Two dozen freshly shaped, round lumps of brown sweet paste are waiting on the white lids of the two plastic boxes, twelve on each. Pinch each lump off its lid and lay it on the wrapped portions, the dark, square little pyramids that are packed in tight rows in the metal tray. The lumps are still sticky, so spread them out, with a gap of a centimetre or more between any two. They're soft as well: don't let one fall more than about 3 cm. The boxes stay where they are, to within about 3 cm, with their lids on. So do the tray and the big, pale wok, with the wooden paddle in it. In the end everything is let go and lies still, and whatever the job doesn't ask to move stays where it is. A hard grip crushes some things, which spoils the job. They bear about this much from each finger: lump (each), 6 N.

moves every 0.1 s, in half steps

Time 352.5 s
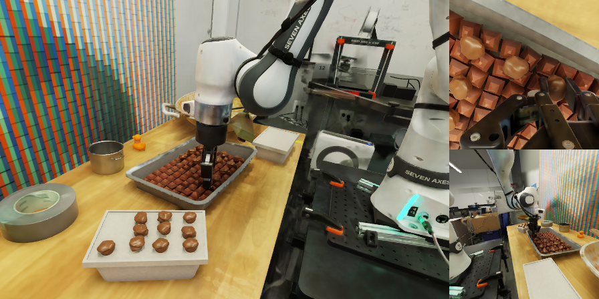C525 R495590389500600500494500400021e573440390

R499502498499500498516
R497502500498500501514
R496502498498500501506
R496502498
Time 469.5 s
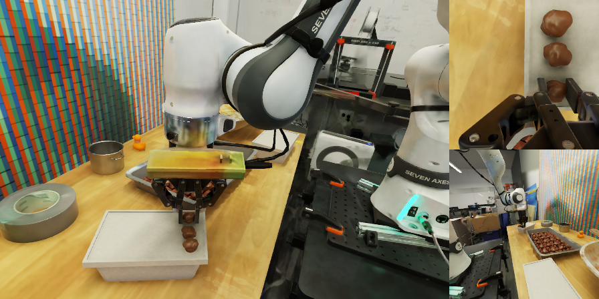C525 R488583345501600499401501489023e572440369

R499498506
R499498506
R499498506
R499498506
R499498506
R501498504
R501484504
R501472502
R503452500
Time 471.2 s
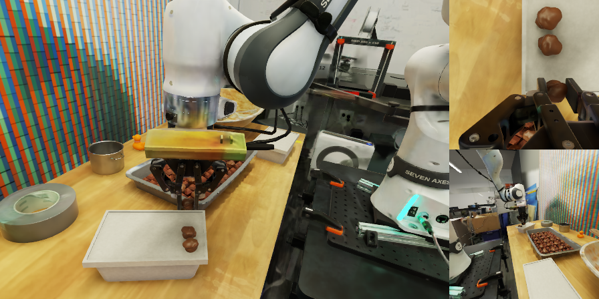C525 R487575345500600500401500488023e576437369

R507494499
R503496500
hold
hold
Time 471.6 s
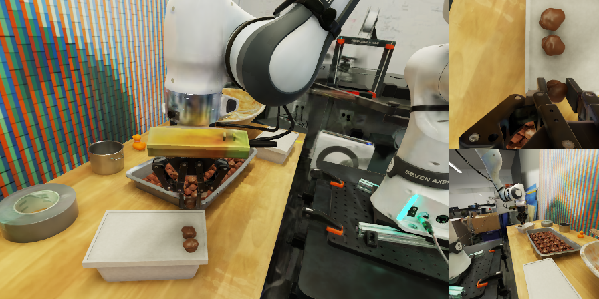C525 R488574345500600500401500488023e577436369

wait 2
R489502529498494501500
R481504558498488501500
R481504558498488501500
R478504573498490501500
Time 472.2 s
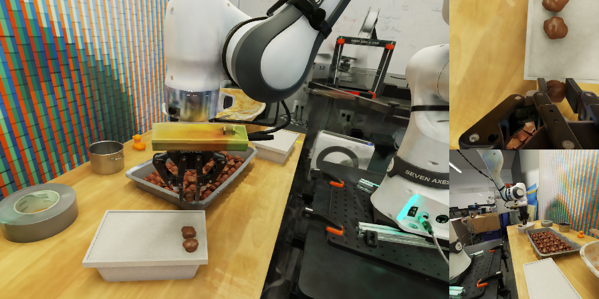C525 R487574352500600500401500483023e577436371

R474506578498488501500
R471506583498488501500
R467506591498488501500
R461508593498488501500
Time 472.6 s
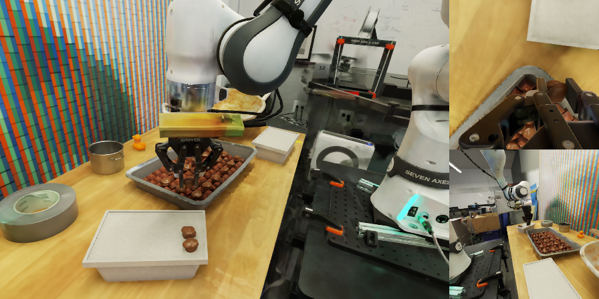C525 R485574362500600501403501477023e577436374

R459508590498486501500
R456512590497486500500
R456516590497486500500
R456518590497486500500
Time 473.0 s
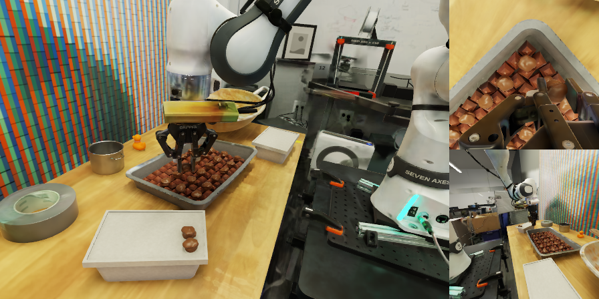C525 R481573378499600501405500469023e576437378

R456520590496488498500
R454520591496488498500
R455520588496488498500
R453520590496486498500
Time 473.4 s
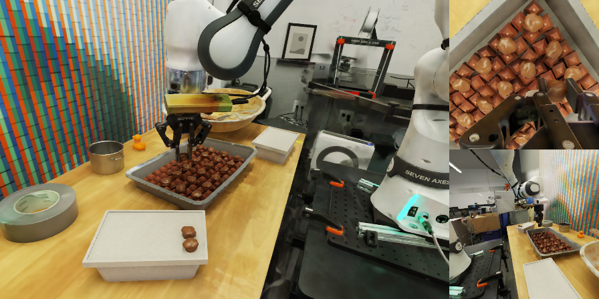C525 R478574391499600501407500463023e574438382

R454522591496486498500
R454522591496486498500
R454534591497488500500
R453546590497488500500
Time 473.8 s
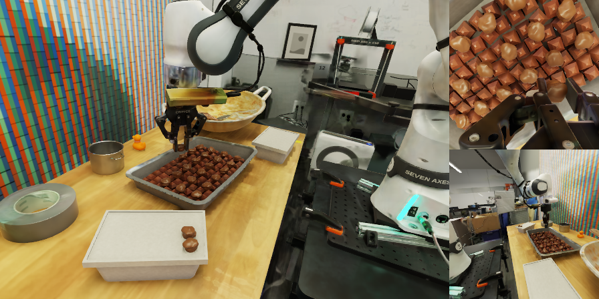C525 R474574406500600501411500455023e570442388

R455554583496488498500
R457566562497492500500
R461570541
R463570524498498501500
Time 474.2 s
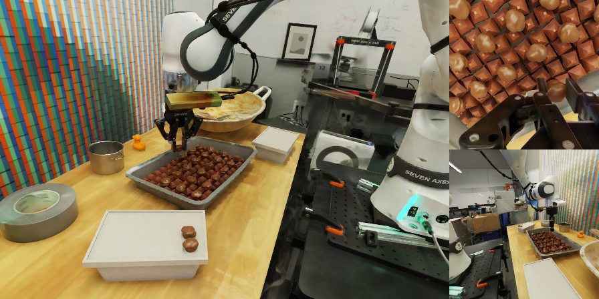C525 R472580415501600501413501451023e566446392

R464564515
R464550513
R469544512501500507500
R471540512501500507500
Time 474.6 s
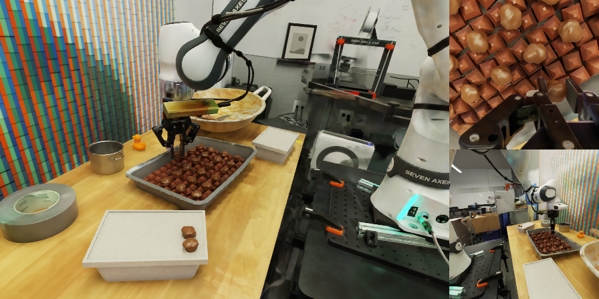C525 R470585415501600500413501451023e562450393

R476540511501500507500
R479540512
R483536508500502503500
R489530506
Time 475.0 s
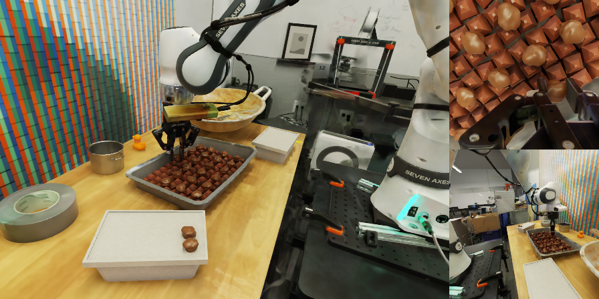C525 R470588415501600500413501450023e561451394

R489526506
R488522507
R488522507
R488522507
R488522507
R488520507
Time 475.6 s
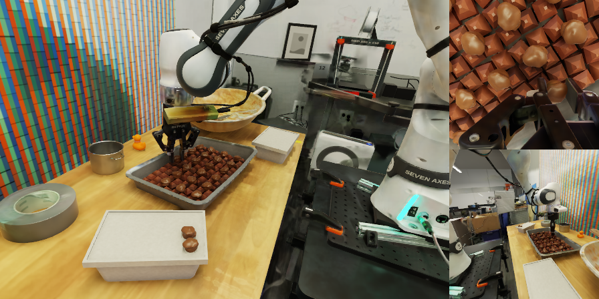C525 R470589415501600500413500451023e561452394

R489516506
R490508503
R490502500
R493496498
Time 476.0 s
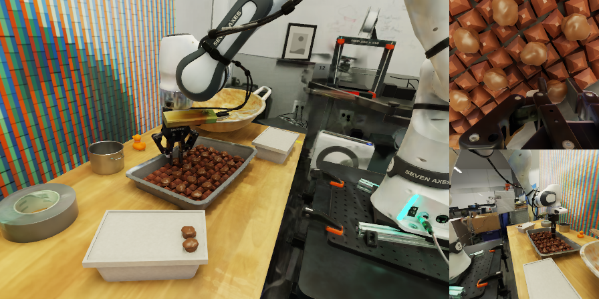C525 R469591416499600500413499451023e560453394

R498496497
R500496497
R503498498
R504498499
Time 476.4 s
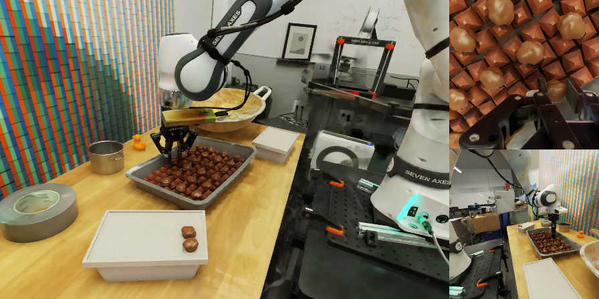C525 R468591416499600500413499451023e560453394

R504498499
R504498499
R504498499
R504498499
R504498499
R504498499
R504498499
R504498499
R504498499
R504498499
R504498499
R504498499
R504498499500500497512
R504498499500500497512
R503498500499500498509
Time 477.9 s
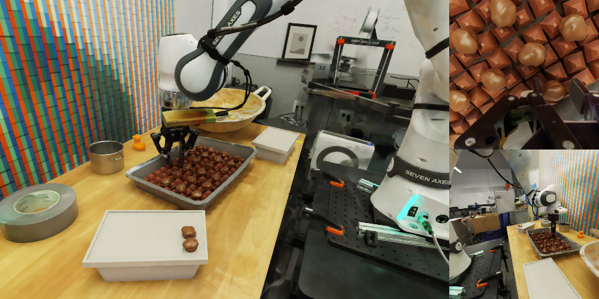C525 R469591416500600500413500451034e559453394

hold
hold
hold
hold
hold
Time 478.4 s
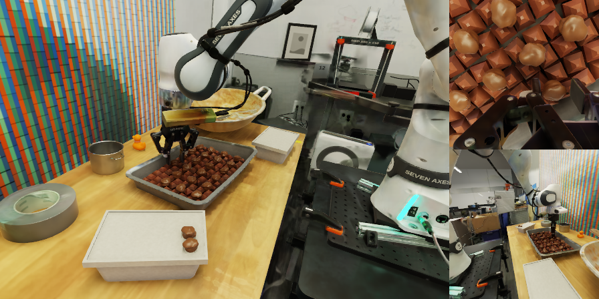C525 R469591415500600500413500451034e560453394

hold
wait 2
R500466500500494500500
R499432498500488500500
R506406462500482500500
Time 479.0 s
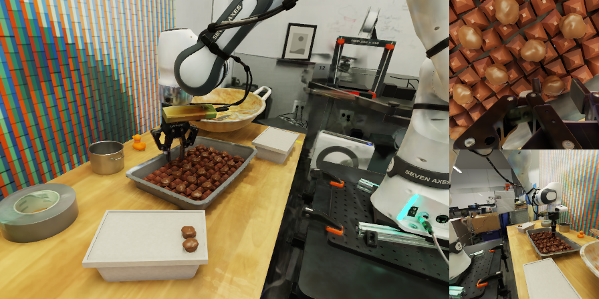C525 R469587416501600500414500449034e561451393

R515392428500480500500
R525420402500482500500
R537452391500484500500
R542482391503486500500
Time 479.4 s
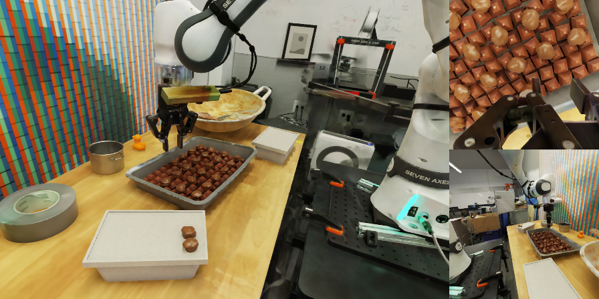C525 R470574403501600499419500441034e568444389

R537500418503490500500
R534504423503492500500
R527502424502492503500
R525500415504492505500
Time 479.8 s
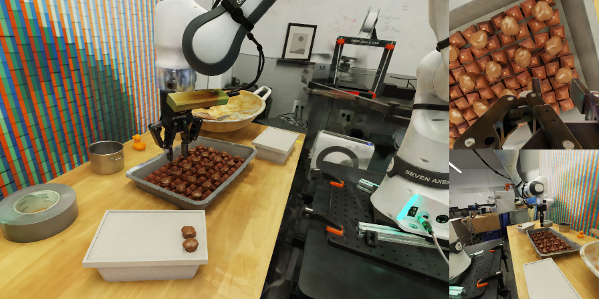C525 R474574392503600498423501437034e570441385

R518498428505494506500
R518496422503494508500
R518496422505494509500
R521496416505492509500
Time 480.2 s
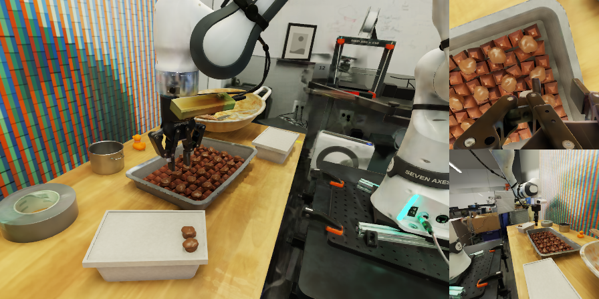C525 R478574378504600498426501433034e572439381

R516496429506494508500
R516496427506494508500
R517496424506494508500
R516496417505492509500
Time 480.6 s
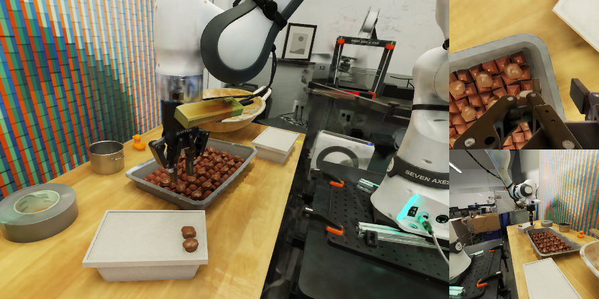C525 R481573366504600498429501429034e574438378

R513496429505494509500
R514498426505492509500
R515498425505492509500
R515500418505492509500
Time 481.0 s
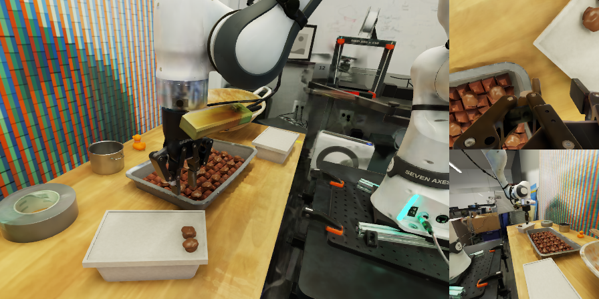C525 R484573356504600498432501426034e575437375

R512500430505494509500
R509506437505494509500
R505508448505496509500
R503512455505496509500
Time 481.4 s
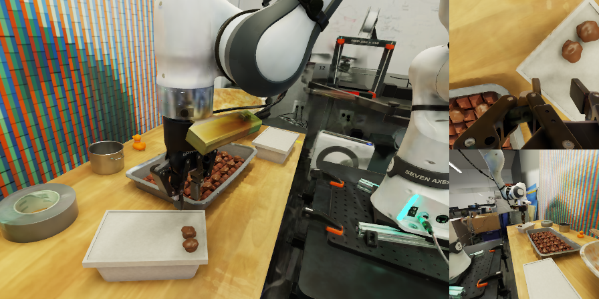C525 R487573345504600499436502423034e575437372

R501514459503496510500
R497514464502498509500
R497514470502498509500
R495514474502498509500
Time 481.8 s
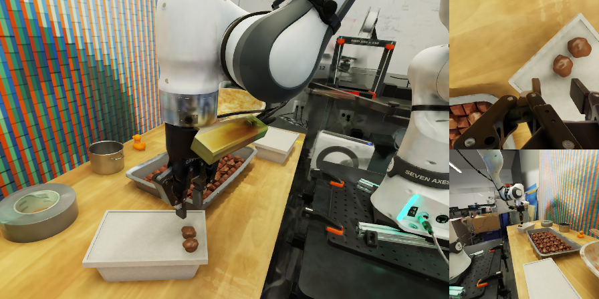C525 R488574340504600499438502422034e576437371

R493516475502500509500
R492516473502500509500
R492518473502500509500
R490516475502500509500
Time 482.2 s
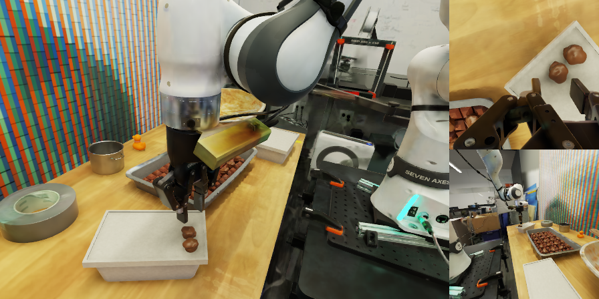C525 R489574338504600499438502421034e576437370

R490516480502500509500
R489516486501500507500
R487516490501500507500
R485516491501502507500
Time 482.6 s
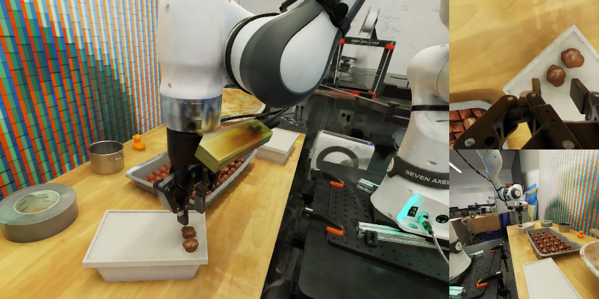C525 R489574337503600500439502421034e575437370

R485516491501502507500
R488514491501502507500
R494510492
R496504495
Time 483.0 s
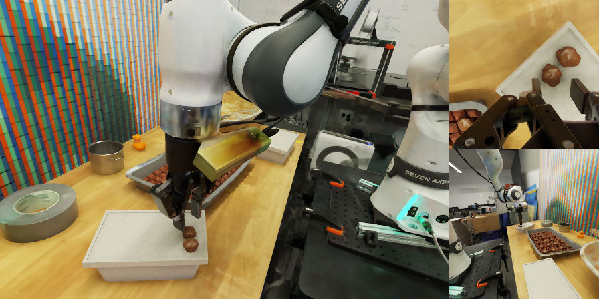C525 R488576336500600500438500421034e574438369

hold
R500496500
R500496500
R501496502
R501496502
R501496502
R501496502
R501496502
R501496502
R501496502
R501496502
R501496502
hold
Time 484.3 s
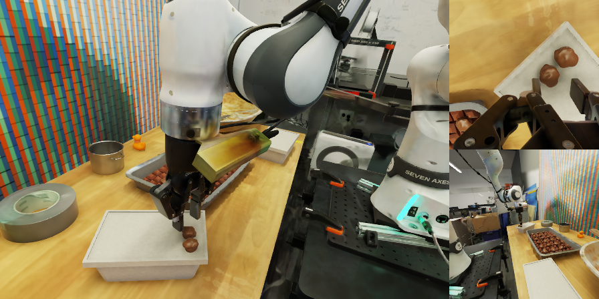C525 R488576336500600500438500422034e574438369

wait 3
R502500503
R495516504
R488530504500500503500
R488542504
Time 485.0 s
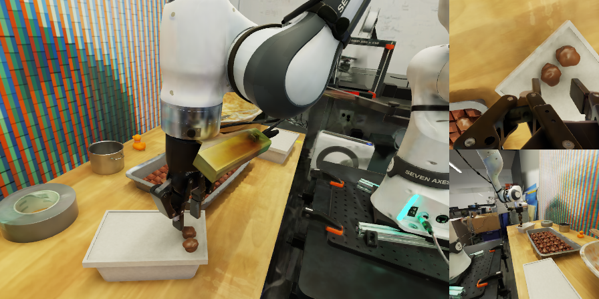C525 R488577336499600500438500421034e574438369

R487554500
R496548495499500498500
R502538493
R499526493499500498486
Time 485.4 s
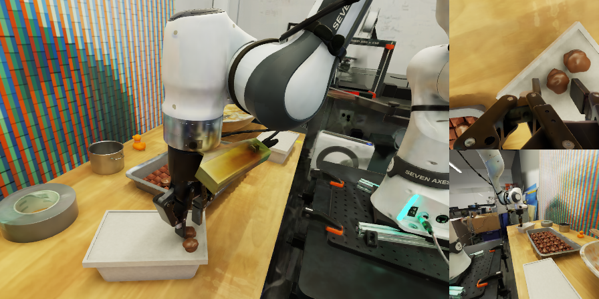C525 R489581337500600501438500421034e572440369

R495518494499500498486
R491514495498500501488
R492514496
R492514496
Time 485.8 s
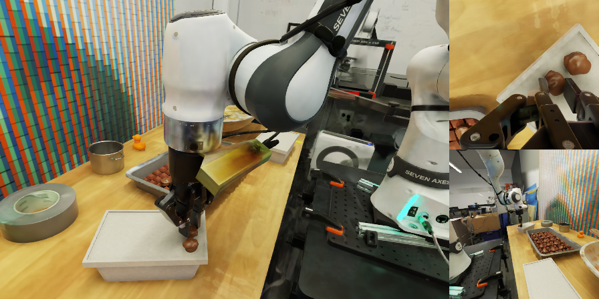C525 R489581337500600501438501421020e572440369

R492514496
R492514496
R492514496
R492510496
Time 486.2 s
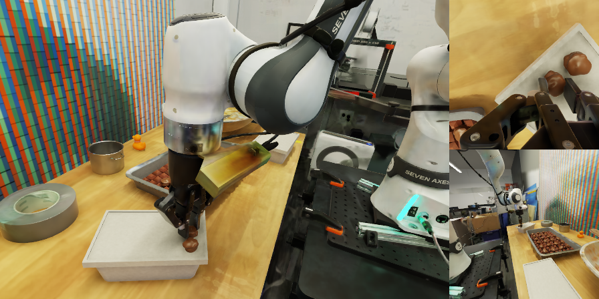C525 R489582337500600500438500421020e571440369

R493508498
R495504496
R495488496
R495472496
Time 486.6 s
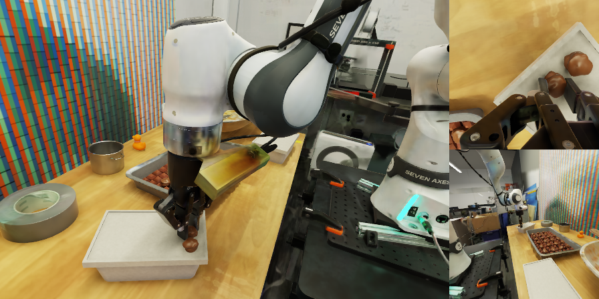C525 R488583336500600500438500421020e571441369

R495452496
R500434497
R507440499
R517448502
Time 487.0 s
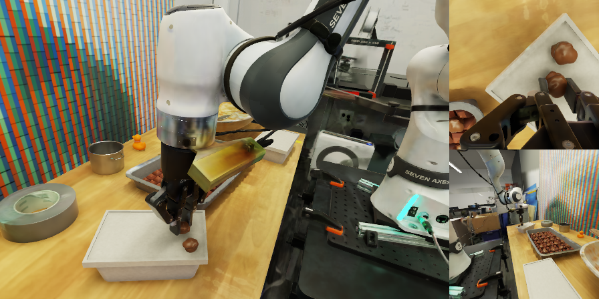C525 R485579335497600500438498421020e572440369

R524460504501500494500
R525470506499500493500
R526474505501500492500
R522476506499500493500
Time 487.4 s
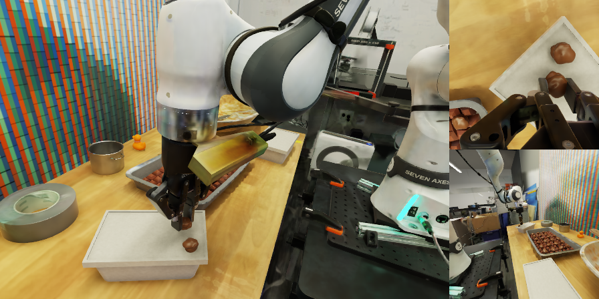C525 R486577335498600500438499422020e573439369

R516482505
R511490507
R508498507
R504504505
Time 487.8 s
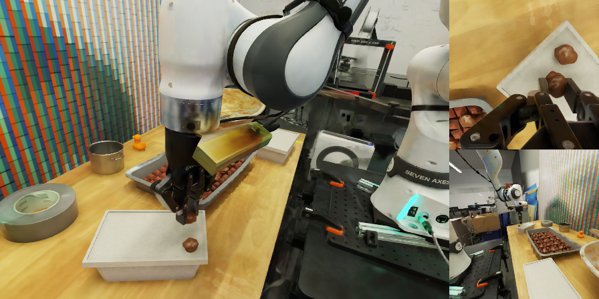C525 R488574336500600500438500422020e576437369

R500506500
R498504497
R496502495
R495502496
R495502496
R495502496
R495502496
R495502496
R495502496
R495502496
R495502496
R495502496
R495502496
R496502498
R496504498
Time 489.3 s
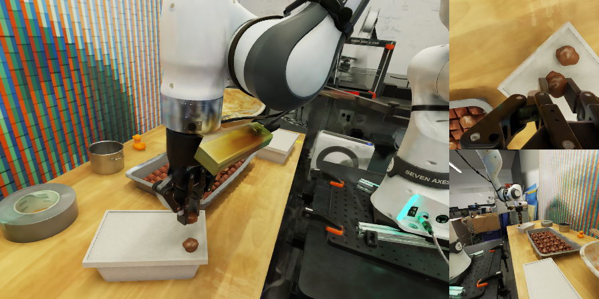C525 R488574336500600500438500421020e576437370

R497504500
R499504498
R488504527500494500500
R477504556500486500500
R477504558500486500500
R470504576500484500500
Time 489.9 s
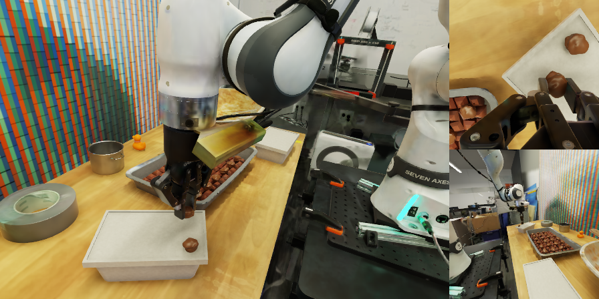C525 R486575341500600500442500419020e575438371

R470504582500482500500
R467504589500480500500
R465504595500480500500
R465504598500480500500
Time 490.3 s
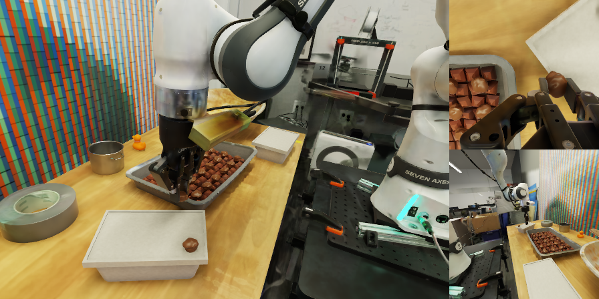C525 R481575354500600500449500414020e573439375

R465504598500480500500
R464504597502480499500
R465504595502480499500
R465504595500480497500
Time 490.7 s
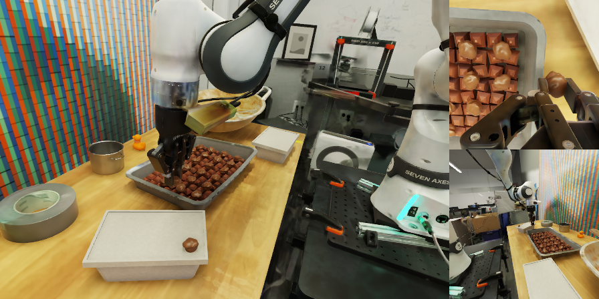C525 R475575368499600499457499410020e571440380

R468504596500480497500
R468504599502480496500
R470504599501480494500
R472504598502480493500
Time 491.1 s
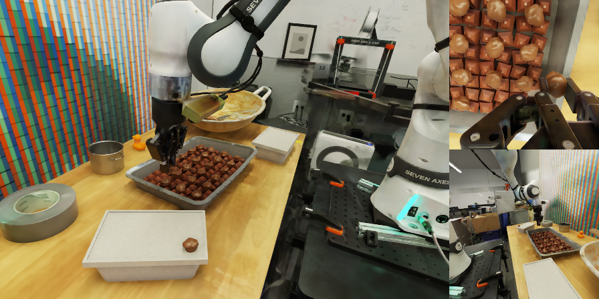C525 R470576380497600499464498407020e569442384

R472504598502478493500
R471504596502478493500
R471514596502478493500
R471524596502478493500
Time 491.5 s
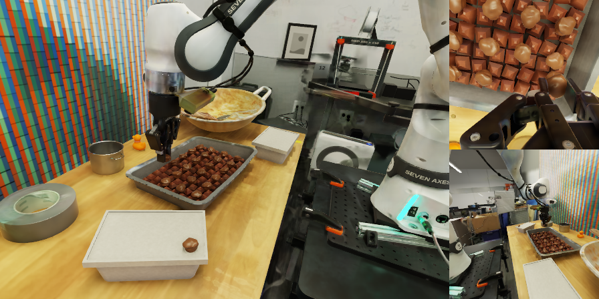C525 R465577395498600499474498404020e565446390

R473532592502480493500
R483526566502484493500
R487536548504488495500
R490540530505492496500
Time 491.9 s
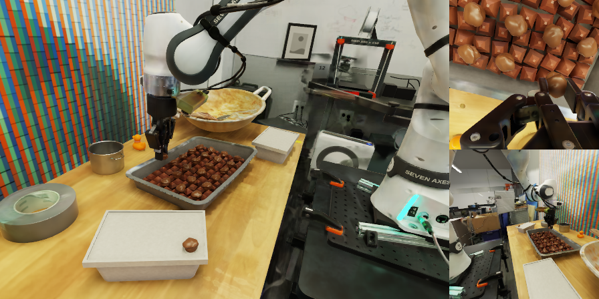C525 R461581404498600498479497402020e561451395

R493544523506494498500
R492542522506494498500
R492530522506496501500
R493526521506496501500
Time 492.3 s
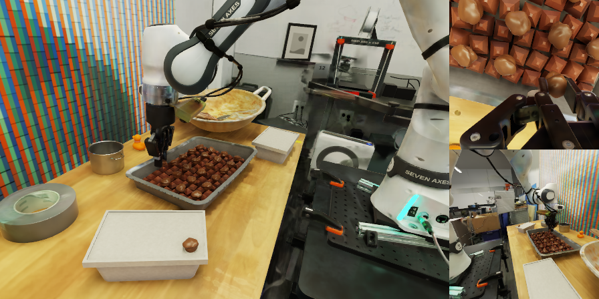C525 R460587405499600497479497402020e559455396

R495522519506496501500
R498520517507496499500
R498520517507494499500
R504514515507494499500
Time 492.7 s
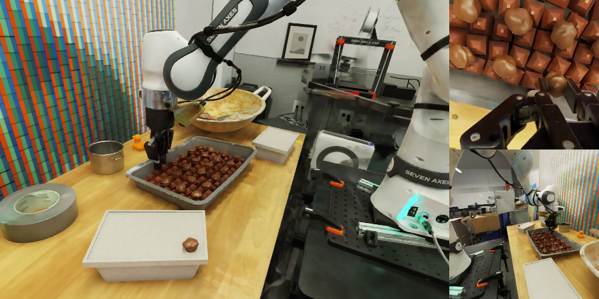C525 R460590405499600497480497402020e558457397

R510508513506496498500
R513504510508496497500
R511500511508496497500
R511500511508496497500
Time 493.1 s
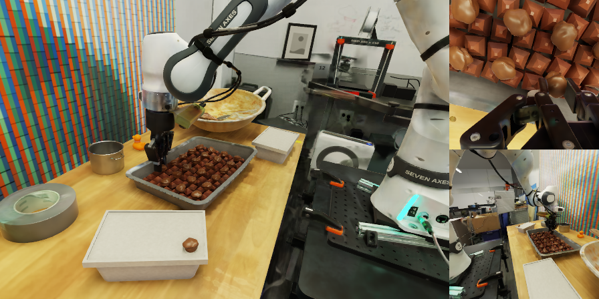C525 R460591405499600497480497402020e557457397

R510500513508496497500
R511500514508496497500
R511500514508496497500
R511500511505498496500
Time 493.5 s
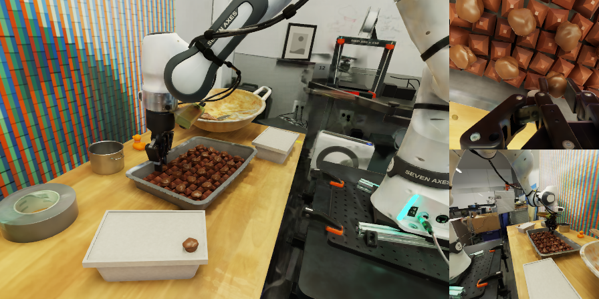C525 R460591405499600498481498402020e557457396

R511498507
R510498503
R507498499
R506496498
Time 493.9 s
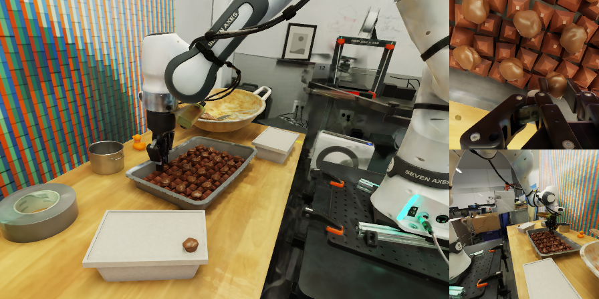C525 R461591406500600500482500402020e557457396

R504496499
R502496499
R502496499
R500496500
